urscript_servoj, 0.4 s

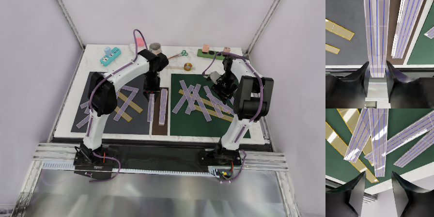R joints -7 105 79 -65 1 -52, 302 -368 72, -2 0 -100, 72 -69 -1, 44. L joints -41 126 116 -81 0 -37, 285 31 104, -2 1 -100, -6 -100 -1, 27. Camera -199 -35 866, 49 1 -87, 1 -100 -1
servoj([-0.1237, 1.8285, 1.3710, -1.1429, 0.0211, -0.9101]) # right
rq_move(123) # right
servoj([-0.7128, 2.1940, 2.0224, -1.4136, -0.0016, -0.6518]) # left
rq_move(175) # left

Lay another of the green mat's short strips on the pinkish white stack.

servoj([-0.1295, 1.8623, 1.2862, -1.0235, 0.0175, -0.9174]) # right
rq_move(121) # right
servoj([-0.7633, 2.4335, 2.4116, -1.5565, 0.0002, -0.6998]) # left
rq_move(195) # left
